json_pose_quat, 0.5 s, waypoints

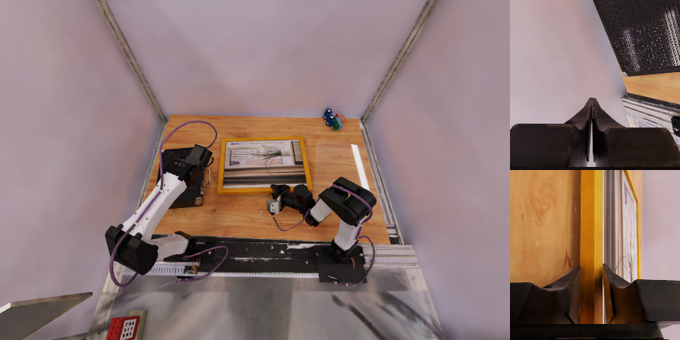R 277 -42 32, 46 82 -34, 56 3 83, 28. L 234 361 231, 47 63 -62, -39 -48 -78, 0. Camera -167 14 959, 51 2 -86, 1 -100 -2
{"right": {"position": [0.277, -0.042, 0.032], "rotation": [0.002, 0.394, 0.716, 0.576], "gripper": 0.028}, "left": {"position": [0.234, 0.361, 0.231], "rotation": [0.415, -0.851, 0.294, -0.134], "gripper": 0.000}}

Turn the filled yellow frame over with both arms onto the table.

{"right": {"position": [0.269, -0.031, 0.035], "rotation": [-0.049, 0.397, 0.707, 0.583], "gripper": 0.000}}
